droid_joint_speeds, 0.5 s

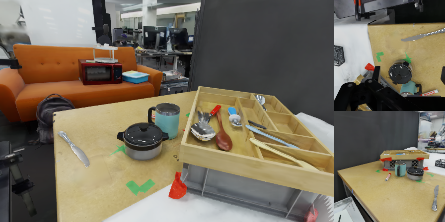R joints 4 -44 27 -145 2 100 33, 283 141 415, 4 -28 -96, 21 94 -27, 88. Camera 273 -358 354, 61 67 -43, 76 -64 7

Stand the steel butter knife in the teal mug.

[-0.05, 0.15, 0.17, -0.13, 0.07, 0.28, 0.38, 0.09]
